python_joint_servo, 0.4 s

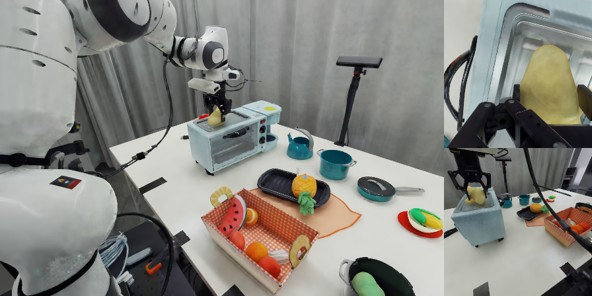R joints 46 32 -17 -86 17 119 13, 593 402 227, -2 11 -99, -20 97 11, 65. Camera 100 -338 561, 50 73 -48, 80 -60 -8
arm.servo_j([0.802, 0.560, -0.300, -1.494, 0.291, 2.081, 0.220])
arm.gripper.move(0.065)

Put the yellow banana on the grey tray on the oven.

arm.servo_j([0.806, 0.557, -0.304, -1.493, 0.288, 2.075, 0.223])
arm.gripper.move(0.066)
